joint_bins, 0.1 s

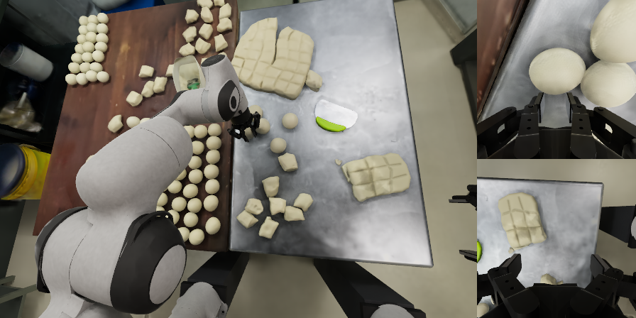R joints 1 -40 1 -153 1 114 44, 336 -293 319, 2 1 -100, -100 -3 -2, 85. L joints -1 48 -10 -85 -7 115 -83, 621 145 39, -32 -20 -92, 54 -84 -1, 28. Camera 368 54 763, 21 18 -96, 4 -98 -17

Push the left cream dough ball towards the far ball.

128 128 128 128 128 128 128 255 128 122 127 119 127 131 127 84
